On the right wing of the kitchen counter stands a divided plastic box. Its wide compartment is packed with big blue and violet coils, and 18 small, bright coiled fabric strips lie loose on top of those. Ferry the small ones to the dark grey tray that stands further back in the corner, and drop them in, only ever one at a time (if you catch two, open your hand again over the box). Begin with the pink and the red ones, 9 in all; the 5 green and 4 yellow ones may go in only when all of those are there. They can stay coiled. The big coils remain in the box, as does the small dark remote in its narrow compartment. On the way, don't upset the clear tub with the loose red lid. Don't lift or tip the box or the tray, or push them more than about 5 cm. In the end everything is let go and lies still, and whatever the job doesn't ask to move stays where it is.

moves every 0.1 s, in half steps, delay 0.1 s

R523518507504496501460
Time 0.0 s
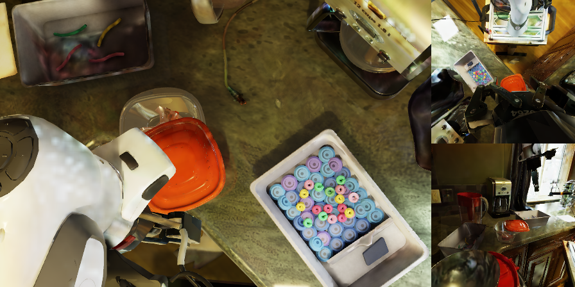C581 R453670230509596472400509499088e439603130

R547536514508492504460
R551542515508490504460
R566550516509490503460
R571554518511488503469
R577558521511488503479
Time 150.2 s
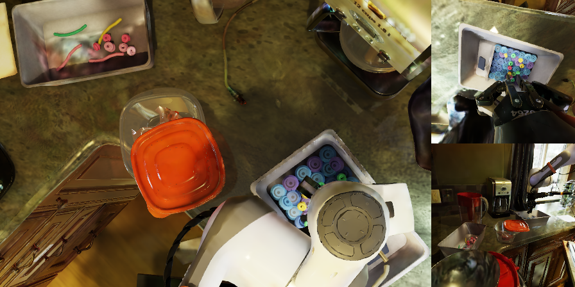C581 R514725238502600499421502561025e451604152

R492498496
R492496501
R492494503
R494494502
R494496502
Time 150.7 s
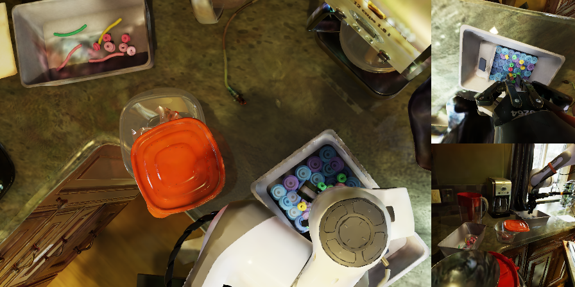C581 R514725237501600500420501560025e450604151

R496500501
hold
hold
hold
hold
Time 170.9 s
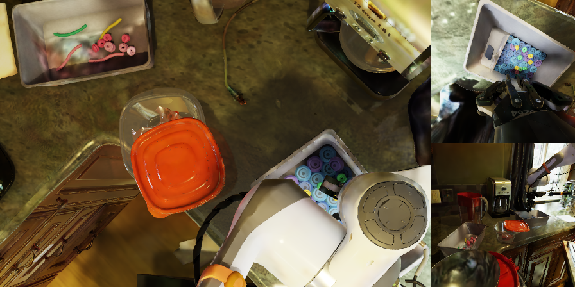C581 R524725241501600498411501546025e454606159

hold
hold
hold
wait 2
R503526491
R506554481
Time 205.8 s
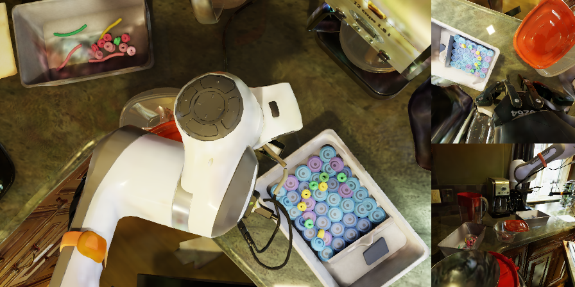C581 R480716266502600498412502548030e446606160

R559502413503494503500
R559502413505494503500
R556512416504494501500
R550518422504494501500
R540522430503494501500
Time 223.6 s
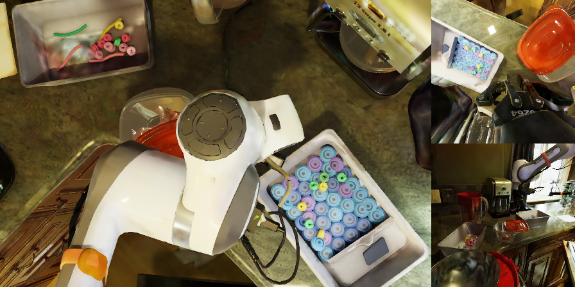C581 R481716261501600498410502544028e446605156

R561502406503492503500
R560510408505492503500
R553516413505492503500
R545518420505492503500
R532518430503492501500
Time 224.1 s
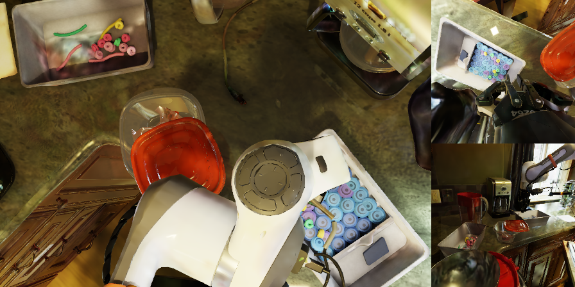C581 R494717248501600498410501543028e447604149

R522522444503494501500
R511526456503494501500
R506528462503494503500
R503526465503494503500
R504524469503494503500
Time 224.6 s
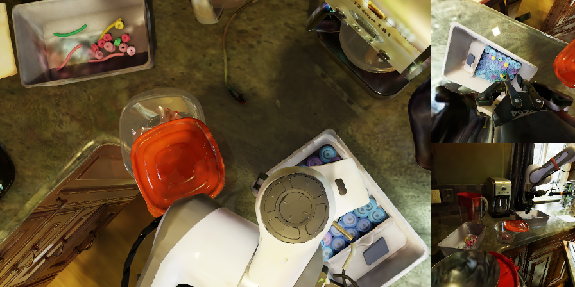C581 R500721242501600498409502542028e447603147

R503522472503494503500
R504522473503494503500
R504524475503494501500
R503524476503496501500
R499520479
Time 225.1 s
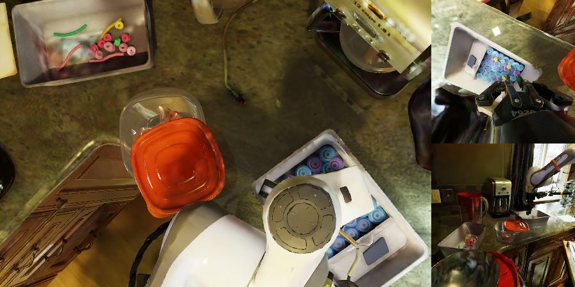C581 R501723240501600499409501542028e448603147

R498516482503494501500
R498512482503494501500
R498510482503494503500
R498510482
R498510482
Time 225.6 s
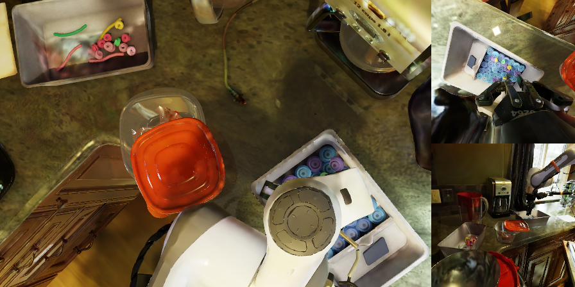C581 R502724239501600499409501541028e448603147

R495508485
R492502490
R492496496
R492494501
R494494502
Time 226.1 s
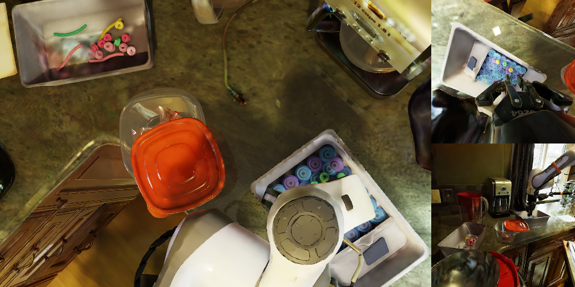C581 R502726237500600499408501539028e448603146

R496496501
hold
hold
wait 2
R503530503
R506560506
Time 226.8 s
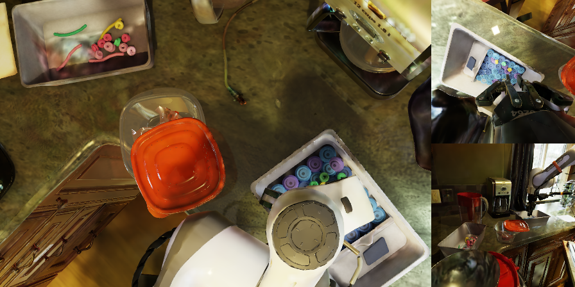C581 R501725237500600501408499540028e448603146

R509576508
R508588506
R506588504
R503572503
R503556503
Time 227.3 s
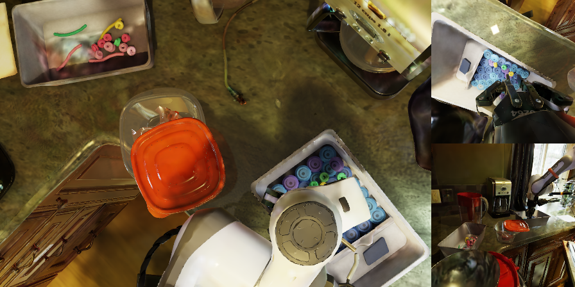C581 R501737237499600501408499540028e450604152

R504534505
R503518508
R503510508
R503506508
R503506508
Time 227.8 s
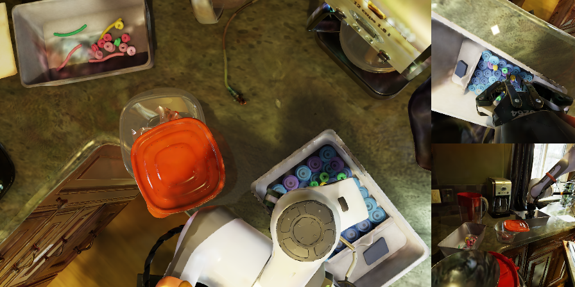C581 R501742236499600501408499540028e451605156

R503506508
R503506508
R500506506
R500512506
R502518506
R503514503
R502512499
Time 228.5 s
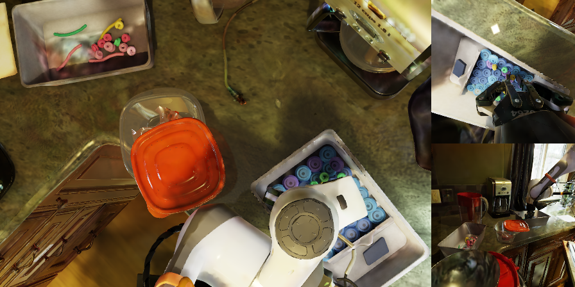C581 R501743237500600501408499540028e451606157

R499510498497500499472
R499510496496500499472
R499510496496500499475
R501508496496502501484
R502508493496502501486
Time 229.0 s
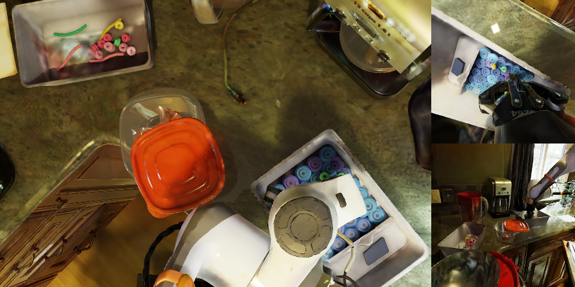C581 R501744238500600501408500539013e451606158

R502508493496502501486
R502508493496502501486
R502508493
R502508493
R502508493
R502508493
R502472493
R503434495
R499400504
R497370516
R491360535
R484362547
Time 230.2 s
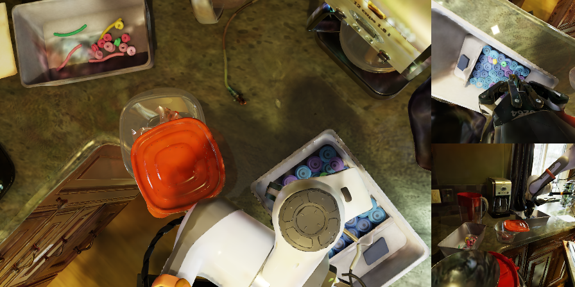C581 R502734240499600500408499539013e450605155

R484400535
R489436516
R495466497497504497490
R499478490495504497490
R499482490
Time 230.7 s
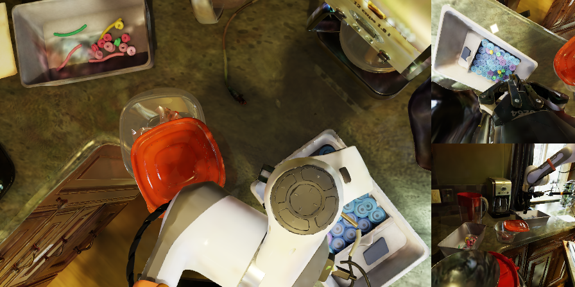C581 R500722247499600501408499539013e448604151

R498482494
R499488496
R499494498
hold
R501502497
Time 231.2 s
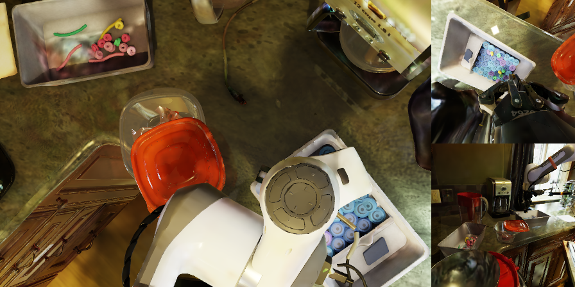C581 R500719246500600500408500540013e448604149

R501504497
R499504498
R499504498
R499504498
R499504498
R499504498
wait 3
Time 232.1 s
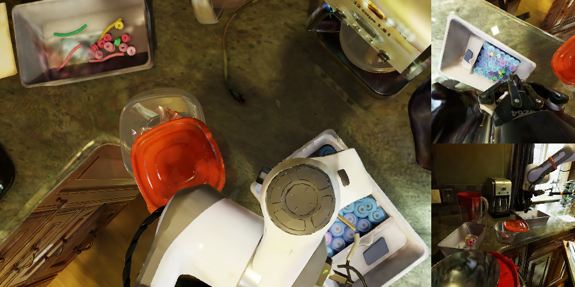C581 R500719245500600499409500540013e448604149

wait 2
R484490516
R466480530
R444478548
R432476561
R423478568
R422484568
R423492572
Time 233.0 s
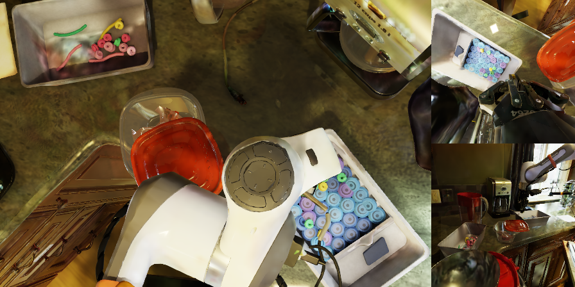C581 R489717253501600501408501539013e446604150

R423498574
R424502576
R422502577
R420502577497504505490
R418502578497504505490
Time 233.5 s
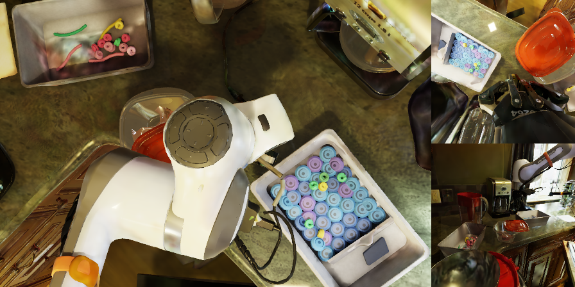C581 R475716264502600501408501538013e445605156

R418502578497504505490
R418502578497504505490
R418502578497504505490
R417502578497504505490
R417502578497506505490
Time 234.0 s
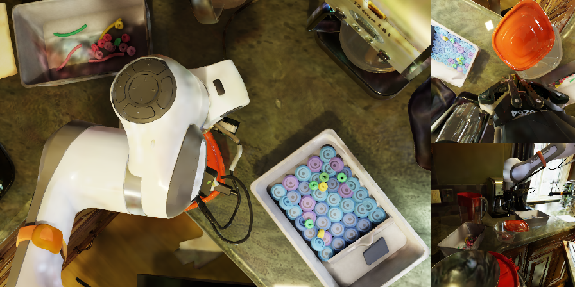C581 R461716276502600501407501538013e443607164

R415502579497506505490
R415502579495504504490
R415504579495504504490
R415504581495504504490
R417504580497504503490
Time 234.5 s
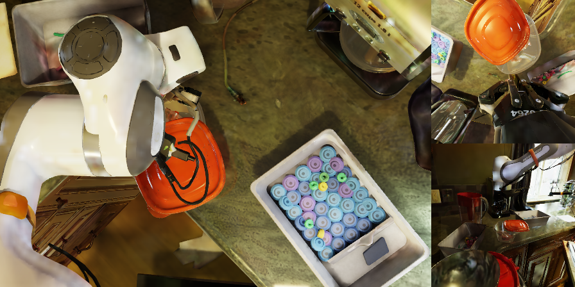C581 R446715287502600501408501538013e441610173

R417504580497504503490
R417506580497504503490
R417506580497504503490
R417508580
R417516578
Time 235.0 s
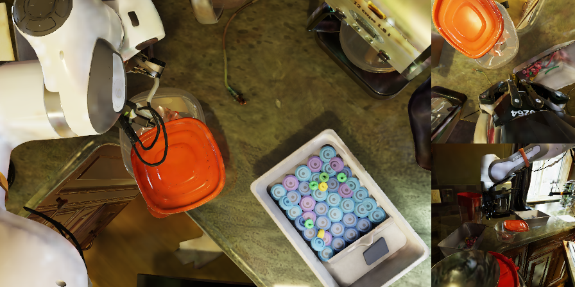C581 R432715299501600502408500539013e438616182

R417526578
R420534577
R430554570
R444568559
R457572548
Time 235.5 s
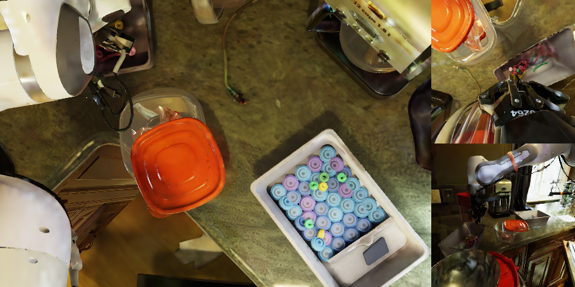C581 R419720310500600501408499539013e434624193

R465564541
R474554536
R478544530
R484538527
R485532524
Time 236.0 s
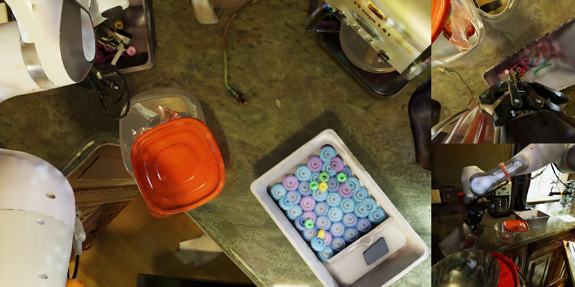C581 R415731313500600498408500539013e432630199

R485528524
R484526522
R484524522504502499523
R486526522504502499523
R486524522504502499522
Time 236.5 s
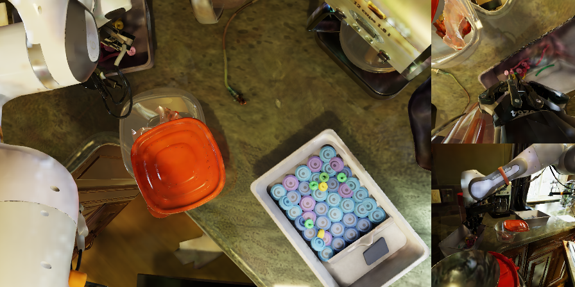C581 R415735314500600498408500539018e432632201

R486520522504502499514
R486514522504500499505
R487510519
R487508519
R487508519
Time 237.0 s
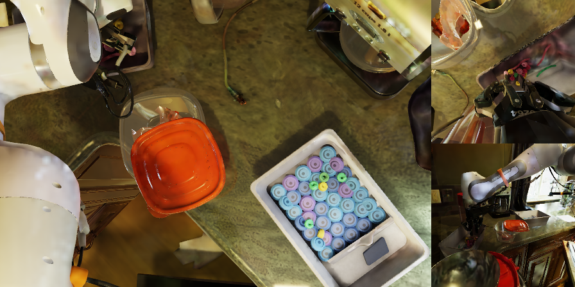C581 R415737314500600498408500540036e432633202

R487508519
R489508516
R494508513
R501504508
R504500505
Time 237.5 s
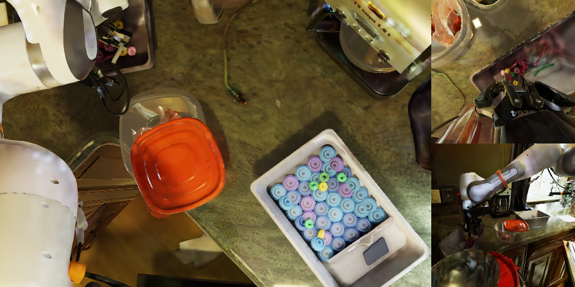C581 R412738316500600500408500539036e431634203

R504498501
R504498499
R501498496
R499498496
R499498496
R499498496
R501498496
R501498496
R501498496
R504476494500502500488
